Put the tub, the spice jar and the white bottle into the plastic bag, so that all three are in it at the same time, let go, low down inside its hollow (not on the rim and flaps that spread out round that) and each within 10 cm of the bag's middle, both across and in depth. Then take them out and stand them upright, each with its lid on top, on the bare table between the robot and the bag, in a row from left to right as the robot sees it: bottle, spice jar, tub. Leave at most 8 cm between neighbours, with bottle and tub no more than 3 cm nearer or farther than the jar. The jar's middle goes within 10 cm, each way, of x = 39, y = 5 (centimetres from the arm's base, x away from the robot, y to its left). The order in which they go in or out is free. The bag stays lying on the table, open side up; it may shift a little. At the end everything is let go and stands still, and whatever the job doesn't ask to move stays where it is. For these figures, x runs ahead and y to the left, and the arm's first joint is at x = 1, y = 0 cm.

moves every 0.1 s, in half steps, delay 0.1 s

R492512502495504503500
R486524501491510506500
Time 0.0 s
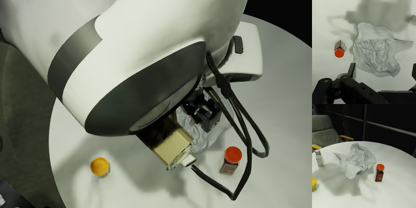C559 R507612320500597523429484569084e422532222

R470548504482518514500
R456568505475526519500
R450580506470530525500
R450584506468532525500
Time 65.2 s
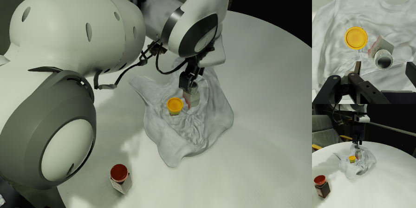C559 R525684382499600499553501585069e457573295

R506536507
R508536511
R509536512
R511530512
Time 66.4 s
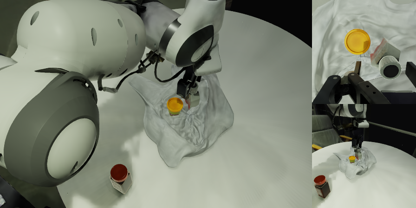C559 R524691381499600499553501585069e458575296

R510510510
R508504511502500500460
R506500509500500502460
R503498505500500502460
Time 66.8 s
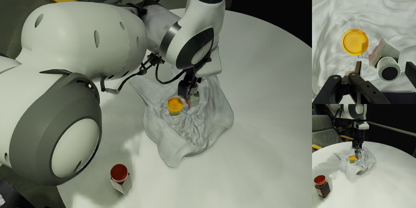C559 R525693382500600500553500585060e458577296

R500498502500500502460
R498498498498500502463
R495498497498500500469
R495498497498500500469
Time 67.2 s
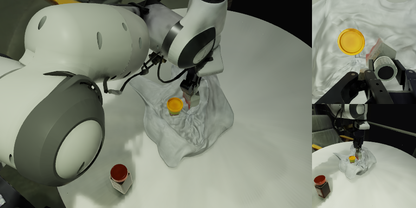C559 R526693383500600500553500585032e459578297

R497498496498500500469
hold
hold
hold
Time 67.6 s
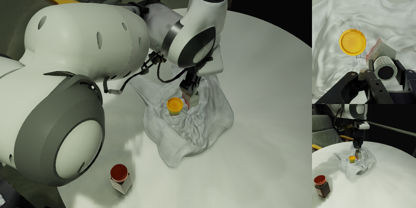C559 R526693382499600500553501585032e459578297

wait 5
R500478500
R500456500
R499412496
R496374491
R471356467500494498490
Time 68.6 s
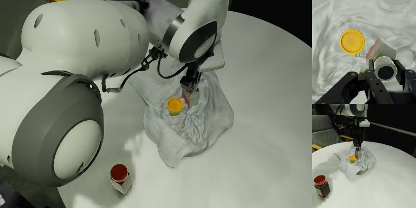C559 R526687383498600500552501585032e458575296

R445354444500490498490
R427388423497486496490
R417424405495484497490
R413450398495484497490
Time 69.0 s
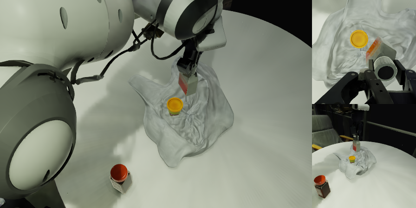C559 R520667381498600501549500587032e453564289

R435472414497486496490
R437480415499486494490
R437482415499484494490
R431480412501484494490
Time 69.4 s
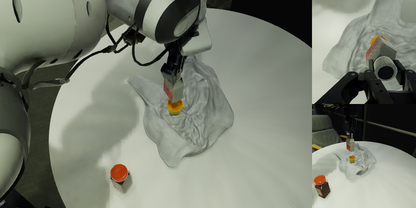C559 R510662372497600500544502590032e447552281

R439480425501486494490
R437480423501484494490
R432482420501484494490
R427484415503482495490
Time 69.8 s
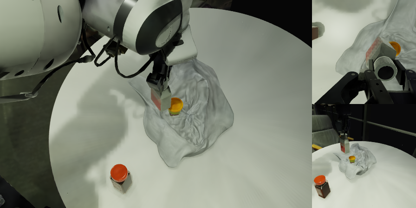C559 R501660364497600499539502592032e443546273

R438486427503484495490
R435484424503484495490
R433484422503484493490
R426486419503482493490
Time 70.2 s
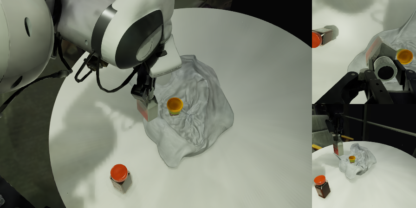C559 R492659355497600498533503594032e440540264

R435488432505484495490
R432490430505484495490
R431492426505484495490
R424494422505482493490
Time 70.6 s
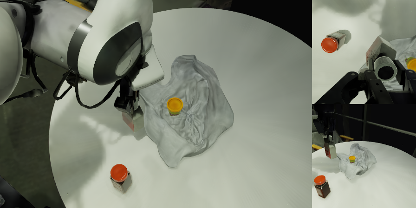C559 R483659347497600498527503596032e437536255

R437494432505484493490
R433498432505484495490
R432504430505486495490
R427510425507484494490
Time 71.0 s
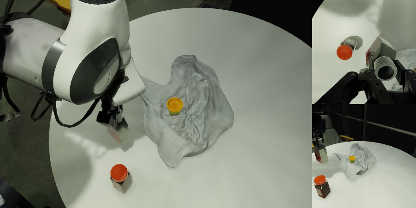C559 R474659339496600497520503598032e434534246

R440508437507486492490
R452530447507488492490
R462552457507490492490
R467572462505492493490
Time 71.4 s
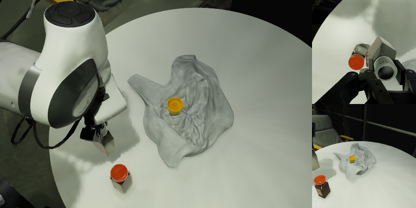C559 R466663331497600498515503599032e432533240

R475588470503494493490
R486596482503494495490
R494594491503496495490
R495576497501496496490
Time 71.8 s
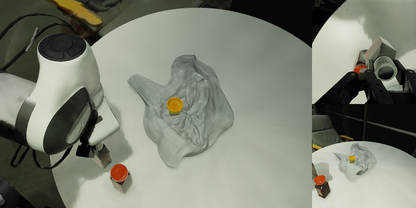C559 R463674327498600499513501599032e432533243

R496566499
R494554501
R493544504
R491538504
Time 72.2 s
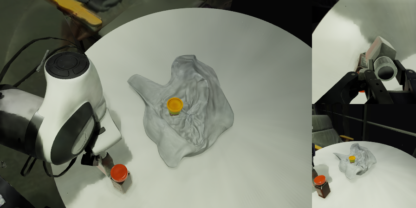C559 R463684327499600498513502599032e434535252

R489528504
R489524504
R489522504
R489522506
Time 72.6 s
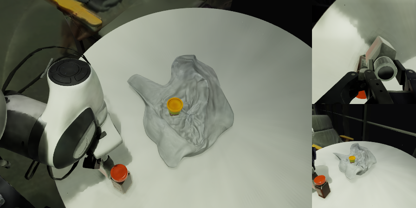C559 R463688326500600498513502599032e435536256

R489520506
R491520504
R491520504
R491514506
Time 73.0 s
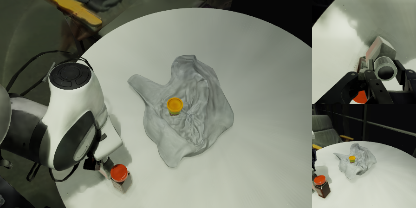C559 R463691326500600498513502599032e435537259

R491510506
R491506506
R491504506
R493502508
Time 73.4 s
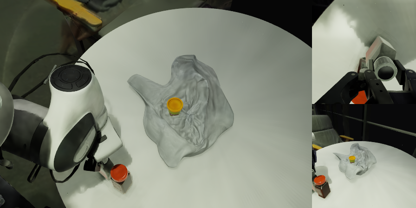C559 R463692326500600498513502599032e435538260

R493504504
R496504501
R497502496
R499502496
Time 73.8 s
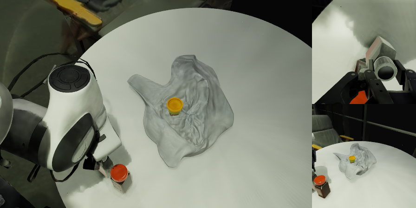C559 R462692328500600499512501599032e435538261

R499500496
R499498496
R499498496
R499498496
R499498496
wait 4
R500496500500500500537
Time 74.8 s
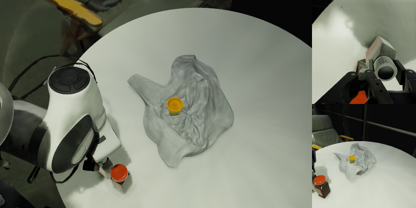C559 R462693327499600499512501599032e435538261

R500496500500500500537
R500496500500500500537
R500496500500500500527
R500496500500500500516
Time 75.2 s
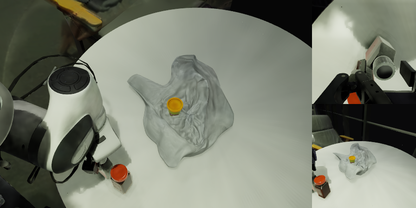C559 R462693327500600499512501599059e435538261

hold
hold
hold
hold
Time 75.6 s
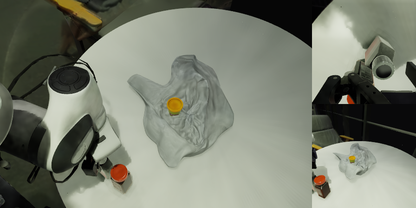C559 R462692328500600500512500599069e435538260

hold
R499500496
R499500496
R499500496
R499482496
R500462498
R517432511501502506500
R536410523502502512500
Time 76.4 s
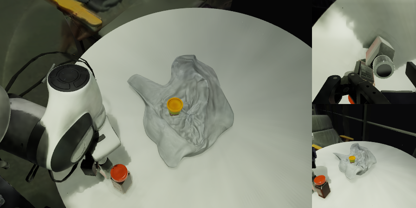C559 R462690327499600499512501599069e435537258

R560428541504504518500
R577456555505506523500
R585488566505508525500
R589518571503508526500
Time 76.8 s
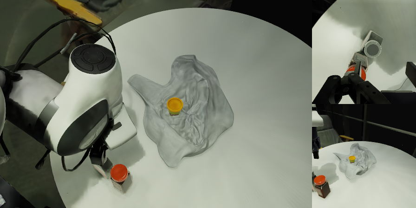C559 R468678331489599502514499599069e436535252

R591538575501508526500
R594552578499508527500
R573552564498504519500
R573552564498504519500
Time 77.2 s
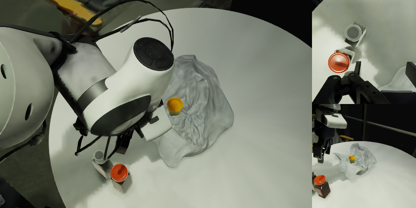C559 R479677338475597507519498598069e441539260

R572550569500506520500
R579546575501506524500
R566542562502504518500
R572546562502504520500
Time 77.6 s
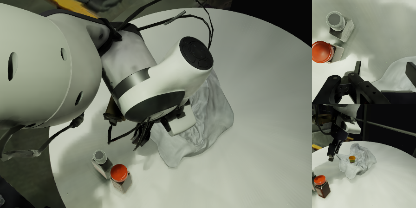C559 R489680345464593509522499598069e449546270

R573550566503506522500
R579552573503508526500
R590556577504508528500
R594562578504508530500
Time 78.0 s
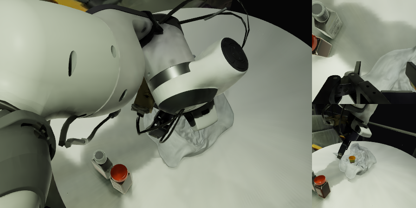C559 R497681351455589512525499597069e456553276

R594566578506506529500
R592568579506506527500
R583568575505506525500
R574566568505506523500
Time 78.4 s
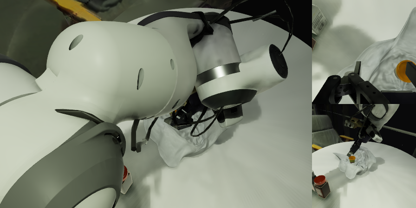C559 R509683360444581518529499596069e469566281

R557562556502504518500
R545562548499504515500
R535558542499506513500
R529556539497506513500
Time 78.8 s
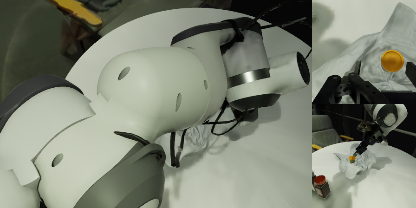C559 R517687365437575521529498596069e478580284

R523554532496506511500
R520554528496506509500
R517552523496508509500
R512554520495508507500
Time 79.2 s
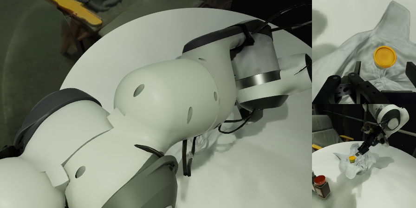C559 R521688369434572522530498596069e481588285

R510556518495506507500
R508556517495506507500
R503554514495506505500
R501550512495506505500
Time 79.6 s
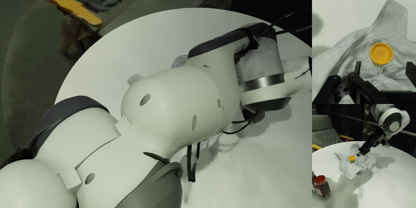C559 R522690370434571523530497595069e483593285

R498546511493506506500
R498542509493506506500
R498540509493506504500
R497542507495506503500
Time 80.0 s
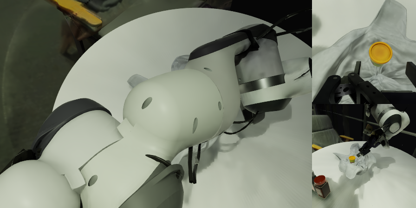C559 R523691370433571523531498595069e484595285

R497540507495504503500
R499534504
R501522504
R501510504
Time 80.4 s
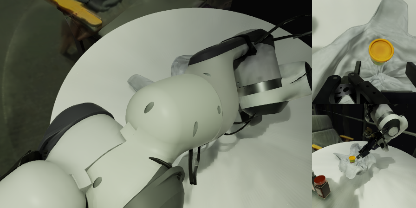C559 R522696371433570523533501595069e484599285

hold
R500492500
R500490498
R497494496
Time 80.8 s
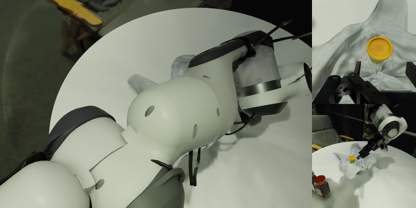C559 R523697372433570523533501595069e484601286

R497496495
R497498495
R497498495
R497498495
R497498495
R497498495
R487512497
R478526501
R469542507
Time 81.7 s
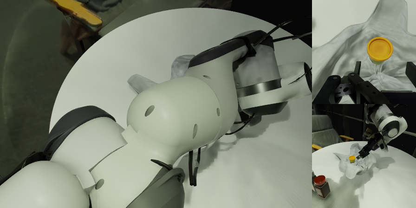C559 R522697371432570522533501595069e484601286

R466552513
R466552515
R478540513
R484534513505498497500
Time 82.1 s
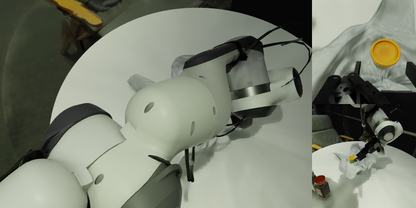C559 R517702372432570522533503594069e483601287

R488532513507498496500
R490532512507498496500
R490534512505498495500
R490534512505498495500
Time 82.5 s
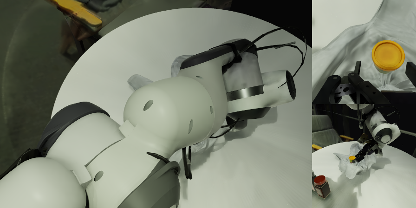C559 R515705372431569522533503594069e483601288

R493532514505498495500
R493532514505498497500
R493532514505498497500
R497530513505498497500
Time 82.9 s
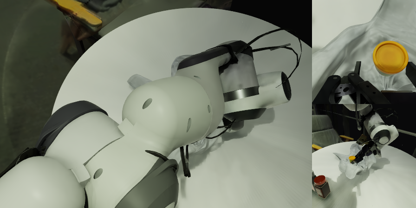C559 R513707373432570522533504594069e482601288

R499526513505498495500
R501522512507498494500
R502520512507498494500
R502518512505498495500
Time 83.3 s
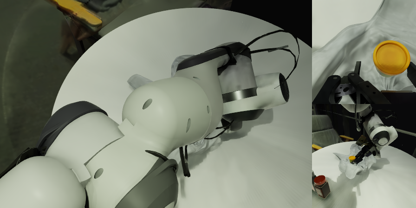C559 R513708373432570522533503594069e482602288

R502516510505498497500
R500514510
R501512506
R503508504
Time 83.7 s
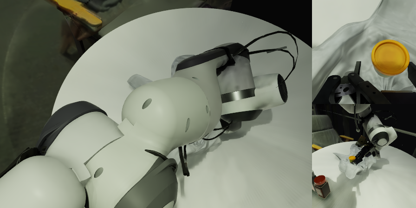C559 R513710374432570523533501594069e482602289

R503504504502500498460
R505500503500500498460
R503498504500500500460
R502496502500500500460
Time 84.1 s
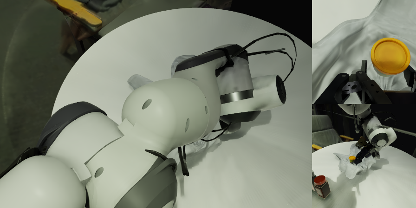C559 R513711374433570523533500594047e482603289

R502498502500500500460
R502498502500500500460
R502498502500500500460
hold
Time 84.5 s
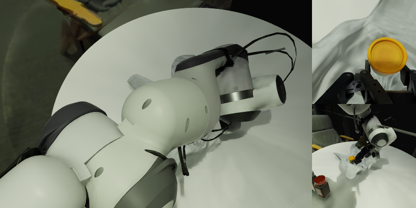C559 R513711374433570523533500594042e482603289

hold
hold
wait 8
R499476496
R499456496
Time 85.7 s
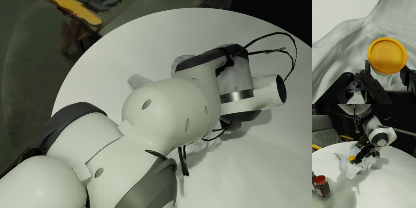C559 R513711374433570523533500595042e482602289

R495416485
R490378471
R475360438
R460356406
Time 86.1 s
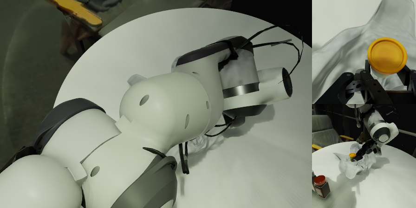C559 R514702374433570524532499595042e481597288

R457394411
R447426401
R444452397
R442466390
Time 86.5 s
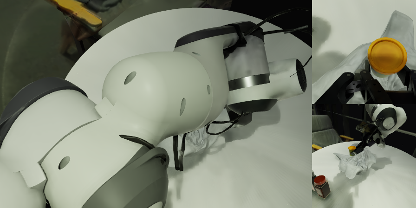C559 R512686365433570524533500594042e478579283

R452476410
R452478408
R451480402
R449482392
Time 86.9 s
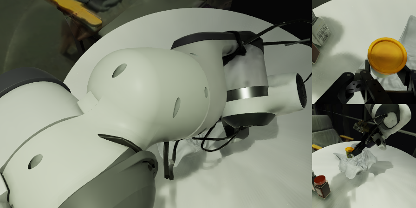C559 R508683354432569523534501594042e475569279

R454484405
R453488402
R450492398501496494490
R448496388501496494490
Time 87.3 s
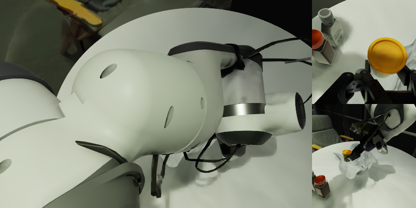C559 R504682342431569524534501594042e472562273

R454496405499496494490
R453498402499496494490
R450502398499494494490
R448508386499494494490
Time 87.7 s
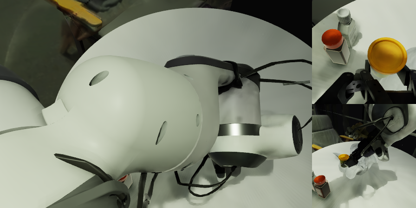C559 R500683333431568525535501593042e470557270

R453506402498492492490
R453514402498492492490
R453522402498492492490
R449532394498492492490
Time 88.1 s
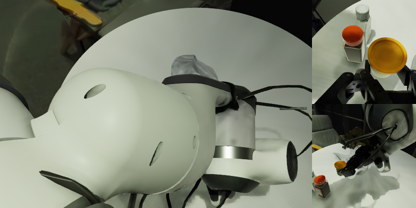C559 R497686322432568526536501593042e468554266

R454524409499492494490
R459538421499492494490
R464552434499492494490
R467566441499492494490
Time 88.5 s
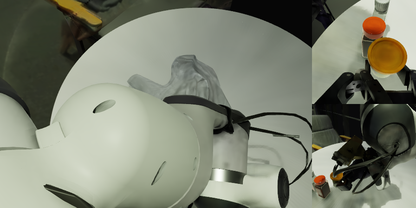C559 R493692312432568526536501593042e469553265

R470556455499492494490
R475558468499492496490
R479554480502494498490
R481550488502494498490
